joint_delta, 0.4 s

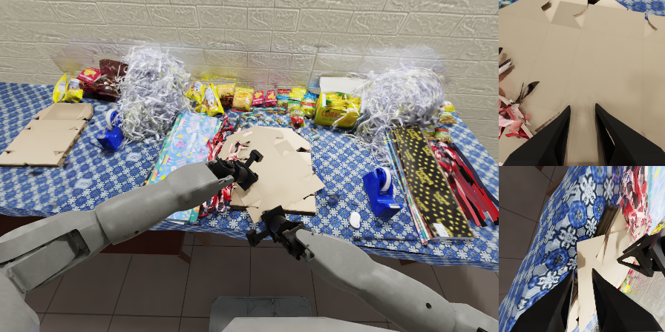R joints -7 -36 54 117 65 -31 51, 415 -6 40, 57 29 -77, 68 36 64, 29. L joints 43 43 -74 -96 57 38 -3, 579 45 39, 39 -47 -79, -76 -65 1, 40. Torso joints -300. Base. Head 0 56. Camera 162 60 732, 56 0 -83, 0 -100 0

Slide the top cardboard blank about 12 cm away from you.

R490513500486497505506501 L495505494503501513494501 B500500500
